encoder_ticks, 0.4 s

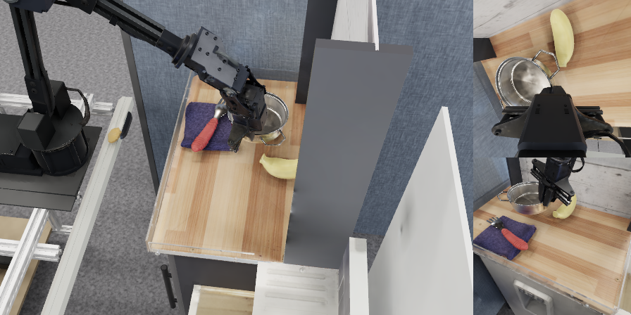R joints -3 9 21 22 56 2, 316 29 86, 9 30 -95, -26 -91 -32, 4. Camera 372 -522 711, -8 62 -78, 99 13 0
2012,2151,2292,2296,2689,2072,4

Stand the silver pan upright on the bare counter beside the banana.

1871,2147,2308,2290,2728,1924,0
